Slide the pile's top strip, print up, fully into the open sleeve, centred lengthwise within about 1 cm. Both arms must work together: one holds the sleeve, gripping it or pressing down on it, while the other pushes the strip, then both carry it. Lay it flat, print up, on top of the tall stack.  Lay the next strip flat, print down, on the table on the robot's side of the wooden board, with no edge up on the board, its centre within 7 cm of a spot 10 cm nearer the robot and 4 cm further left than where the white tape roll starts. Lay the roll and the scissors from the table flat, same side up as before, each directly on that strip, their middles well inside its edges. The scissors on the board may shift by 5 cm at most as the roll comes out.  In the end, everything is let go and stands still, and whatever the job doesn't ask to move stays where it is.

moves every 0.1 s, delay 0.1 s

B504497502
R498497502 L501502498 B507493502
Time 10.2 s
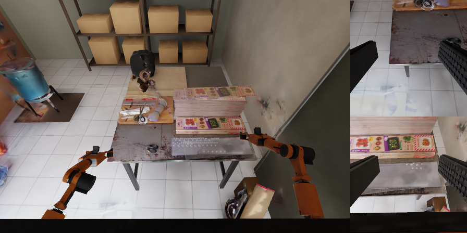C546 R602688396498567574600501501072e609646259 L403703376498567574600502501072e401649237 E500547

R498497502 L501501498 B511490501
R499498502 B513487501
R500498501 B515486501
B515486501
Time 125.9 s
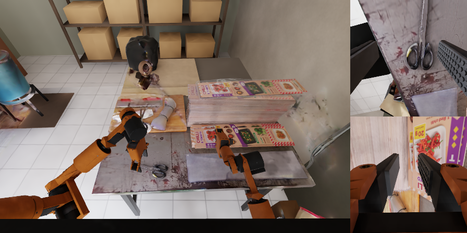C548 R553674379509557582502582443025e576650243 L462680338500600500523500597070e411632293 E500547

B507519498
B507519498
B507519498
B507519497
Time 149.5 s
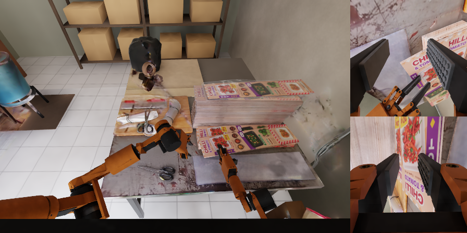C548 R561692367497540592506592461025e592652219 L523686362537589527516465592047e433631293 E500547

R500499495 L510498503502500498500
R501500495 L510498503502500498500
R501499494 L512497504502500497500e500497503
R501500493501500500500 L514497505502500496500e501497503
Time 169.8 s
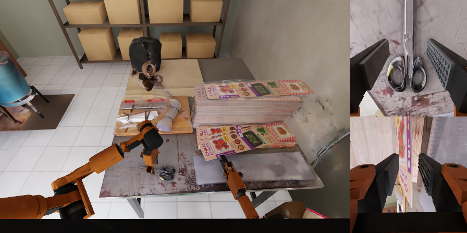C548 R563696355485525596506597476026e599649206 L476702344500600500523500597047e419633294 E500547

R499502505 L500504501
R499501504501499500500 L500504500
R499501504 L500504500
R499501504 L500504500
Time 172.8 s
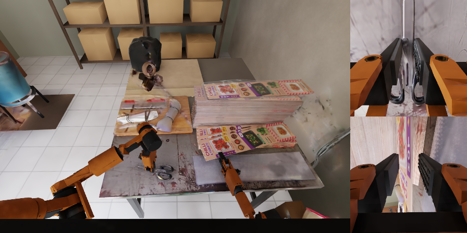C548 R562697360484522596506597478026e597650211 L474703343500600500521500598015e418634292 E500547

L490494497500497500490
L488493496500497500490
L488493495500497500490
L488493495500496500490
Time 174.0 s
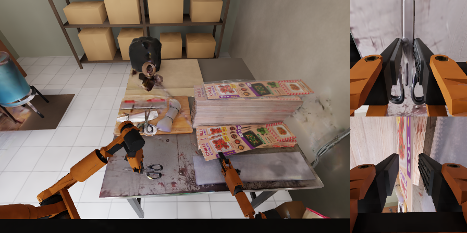C548 R562697360484522596506597478026e597650211 L459696338500600500507500600015e408638287 E500547

L491497496
L492497497500498500490
L491497497500497500490
L491497497
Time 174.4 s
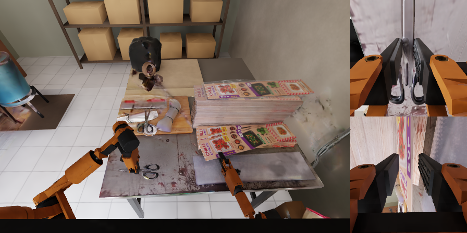C548 R562697360484522596506597478026e597650211 L456694337500600500503500600015e406639285 E500547

L493497497500498500490
L494497497
L494498498500498500490
L494498498
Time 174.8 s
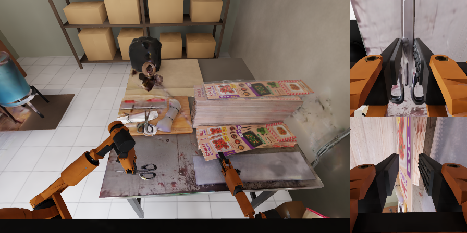C548 R562697360484522596506597478026e597650211 L453693336500600501500499600014e404640284 E500547

L495498498500498500490
L496498498e503503495
L496498499e504503495
L496499498499499500490
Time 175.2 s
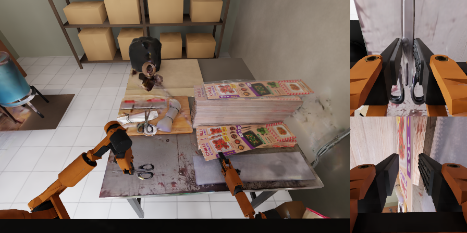C548 R562697360484522596506597478026e597650211 L450692335500600500498500600014e404640283 E500547

L496499498
L496498499500499500490
L496498499500498500490
L496498498
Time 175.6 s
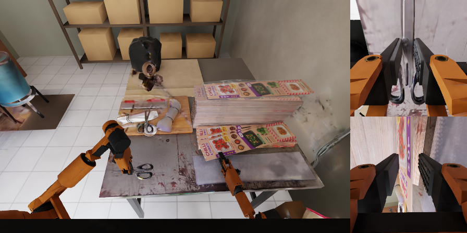C548 R562697360484522596506597478026e597650211 L449692335500600500496500600014e404641282 E500547

L496498498
L496499498500499500490
L497499499
L498499499
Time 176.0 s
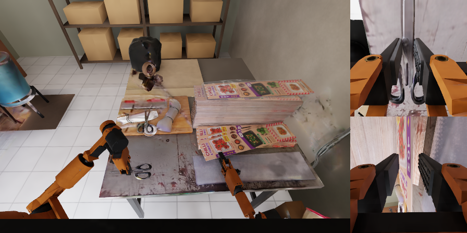C548 R562697360484522596506597478026e597650211 L447691334500600500495500600014e403641281 E500547

Le504502496
Le504502496
hold
hold
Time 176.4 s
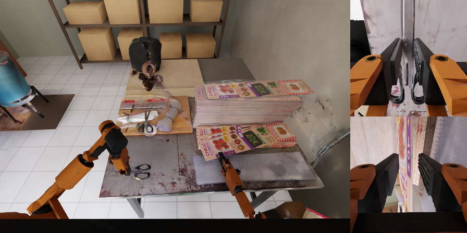C548 R562697360484522596506597478026e597650211 L447691334499600500495500600014e404642281 E500547

hold
R500500500500500500474
R500500500500500500474
R500500500500500500485
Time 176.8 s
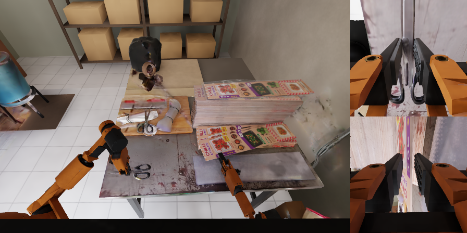C548 R562696360484522596506598479004e597650211 L447691334499600500495500600014e404642281 E500547

hold
hold
hold
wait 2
R500490500
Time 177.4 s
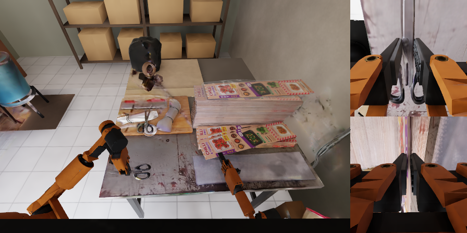C548 R561696361484521596506598479004e597650211 L447691334499600500495500600014e404642281 E500547

R500480499
R500476498
R501477498501501499500
R500478497503501494500
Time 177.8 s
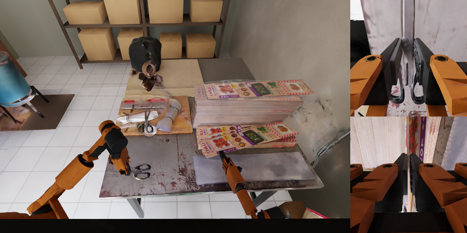C548 R562688360485522596508597479002e597650208 L447691334499600500495500600014e404642281 E500547

R500479497505502491500
R500480497506502488498
R500481497506502486498
R500481497507503486498
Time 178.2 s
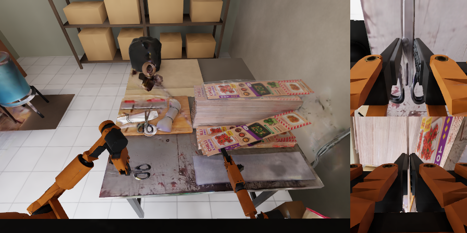C548 R562680359491516598526596487002e588648204 L447691334499600500495500600014e404642281 E500547

R500481497507503487498
R500482497507503487498
R500481497507503486498
R499481497507502486498
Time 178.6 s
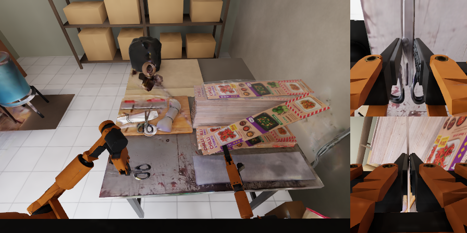C548 R562672358497506600546589496002e575644201 L447691334499600500495500600014e404642281 E500547

R500482497507502486498e480493498
R500489498504501469498
R500496499501500453498
R500499500500500448498
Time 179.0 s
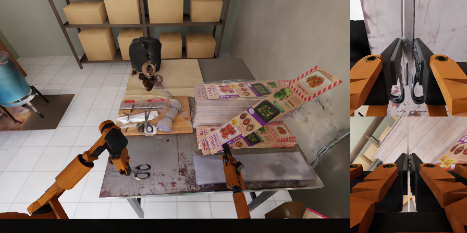C548 R562667357499501600582557500002e566641201 L447691334499600500495500600014e404642281 E500547

R500499500501500448498
R485501501501499471498e491497503
R470503502500498495498e495499503
R467504501500498501498
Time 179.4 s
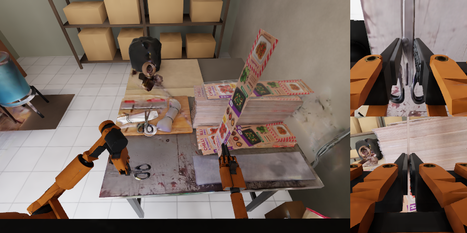C548 R556669357498501600599513502002e559639202 L447691334499600500495500600014e404642281 E500547

R468503502500498500498
R466503503500498500498e491498506
R469502502500498500498e496500506
R469502502501497501498
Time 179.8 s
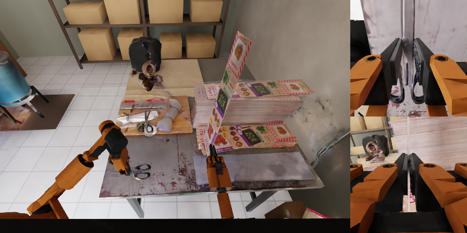C548 R543671358495501600599511505002e554638204 L447691334499600500495500600014e404642281 E500547

R466504502
R468503502500498500498
R468502502500498500498e497501507
R467503502500498500498e499502509
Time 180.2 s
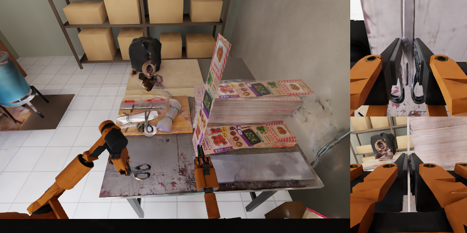C548 R529672358491501600599509508002e549636207 L447691334499600500495500600014e404642281 E500547

R469503502500498501498
R468503502500497500498
R466502503
R469503503501498500498
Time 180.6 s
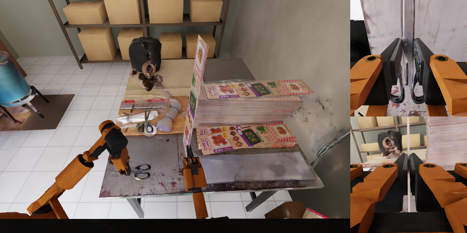C548 R515675359488501599599507512002e548637212 L447691334499600500495500600014e404642281 E500547

R468502502501498501498
R467503502500498500498
R469502503500498500498
R484500502504498477498
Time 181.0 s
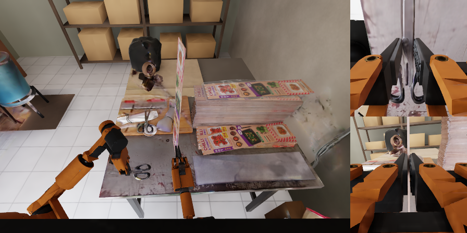C548 R502677360485501599599505515002e547638216 L447691334499600500495500600014e404642281 E500547

R497499501507499455498
R501499500508500450498
R500499500508500450498
R500499500508500450498
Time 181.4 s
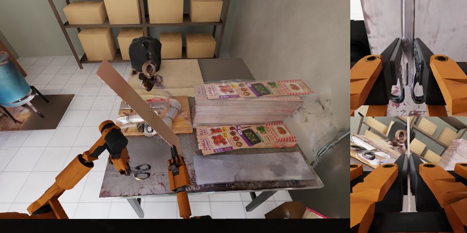C548 R500676360484501599574434513002e547638218 L447691334499600500495500600014e404642281 E500547

R500499500508500450498
R500499501508500450499
R501499500508501450499
R500515500497500473499
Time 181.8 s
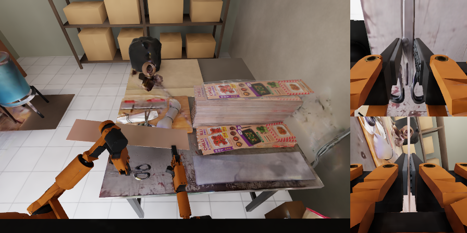C548 R501676360484501599502400501002e547638218 L447691334499600500495500600014e404642281 E500547

R500530500487500496499
R500523500490500501499
R501518500491500501499
R500519500490500501499
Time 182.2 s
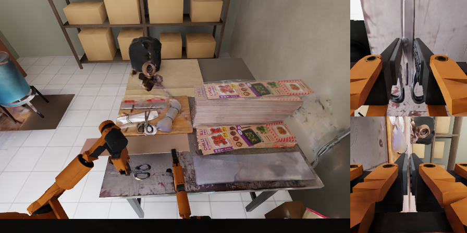C548 R501687360484517597497402517002e547638218 L447691334499600500495500600014e404642281 E500547

R500517500491501501498
R500514500493501501498
R500511500493500502498
R500509500493500501498
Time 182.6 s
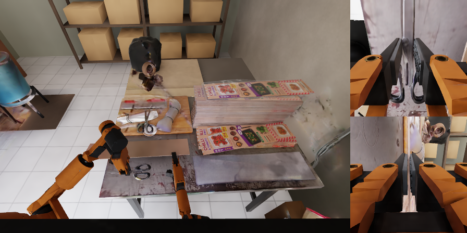C548 R500694359484529594496404529002e547638218 L447691334499600500495500600014e404642281 E500547

R500507500494501501498
R500505501496501502498
R500504501496501502498
R501504500496500501498
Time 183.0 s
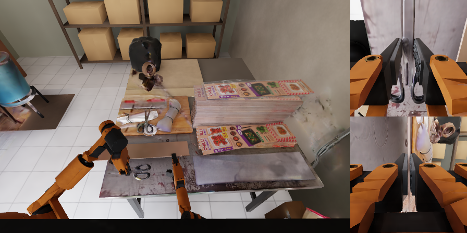C548 R501696360485536592496407535002e547639219 L447691334499600500495500600014e404642281 E500547

R500504500496501502498
R500505500497501501498
R500503500
hold
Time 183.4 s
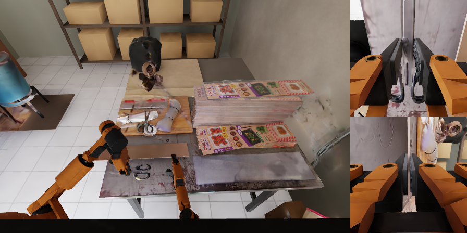C548 R500698359485539591498408539002e547639220 L447691334499600500495500600014e404642281 E500547

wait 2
R500505501497500500515 L500500501
R501512502495500500515
R500512501496501502512 L499500501
R501508500496500501500 L496500505
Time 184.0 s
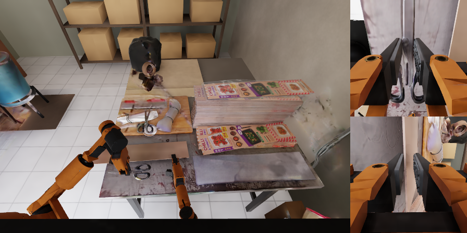C548 R500701360485543589497410543015e547638221 L447691334500600500495500600014e403641281 E500547

R501508498495500500500 L492501509
R501508498493501500500e500482511 L491501511e493482496
R500501500496501500500 L494499507
R500498500497500500500 L495499507
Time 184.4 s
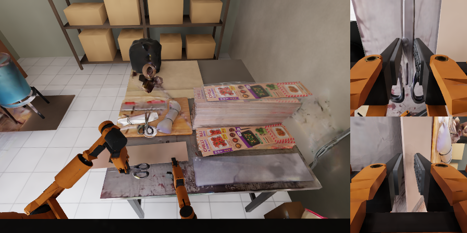C548 R496706362485549586497413549015e542636226 L440692341500600500495500600014e397638284 E500547

R500500498 L492501509
R501499497498500500500 L491500511
R501501496498501500500 L491501512
R500500496497501500500 L491501512
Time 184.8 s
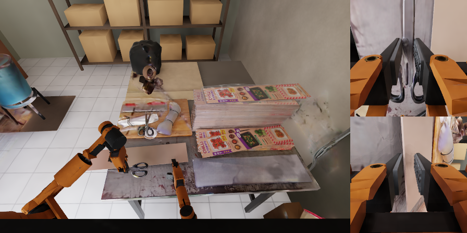C548 R499713356485551585496414551015e545639223 L439701340500600500495500600014e398641280 E500547

R500499497 L490500511
R500500498498500500500 L493500508
R500500498e500491502 L493500508e498491500
R501498497 L492500510
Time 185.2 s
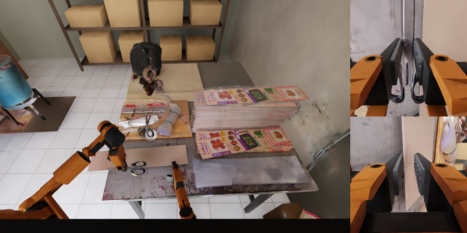C547 R502714363485553584496415553015e548638231 L438702351500600500495500600014e399638288 E500547

R501499496 L491501512
R500500495 L492500512
R501500496499500501500 L491501512
R501499496 L491501511
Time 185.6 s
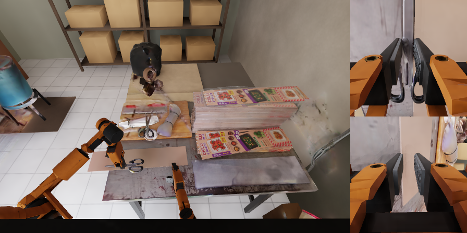C547 R502715361485553583496416553015e548638230 L435704356500600500495500600014e398637290 E500547

R501499496 L491501511
R500500497 L494500508
R501499498 L494500508
R503497497 L492501510
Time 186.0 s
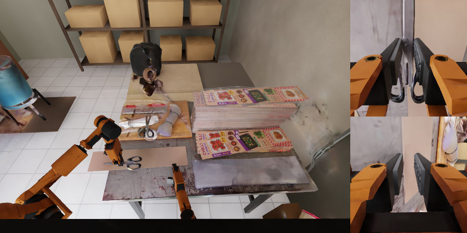C547 R503715360485553583497416554015e548638228 L432704360500600500495500600014e397635293 E500547

R503497497501501500500 L490501512
R503498497 L491501512
R503498497501500500500 L491501511
R503498496 L491501511
